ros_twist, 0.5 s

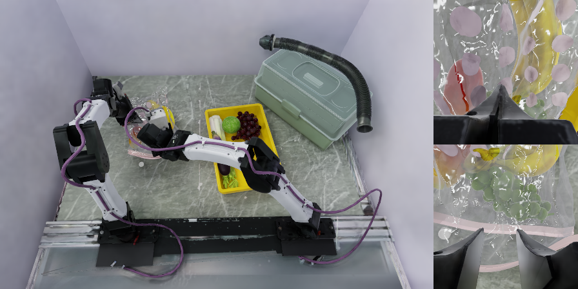R 298 202 97, 70 32 -64, 39 -92 -4, 39. L 417 302 90, 52 -29 -80, 27 -84 47, 0. Camera -206 22 942, 51 -2 -86, -2 -100 1

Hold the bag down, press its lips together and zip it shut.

right_twist: {linear: {x: 0.005, y: 0.004, z: -0.008}, angular: {x: 0.03, y: -0.02, z: -0.01}}
right_gripper: {position: 0.040}
left_twist: {linear: {x: 0.000, y: 0.000, z: -0.001}, angular: {x: 0.00, y: 0.00, z: 0.00}}
left_gripper: {position: 0.000}
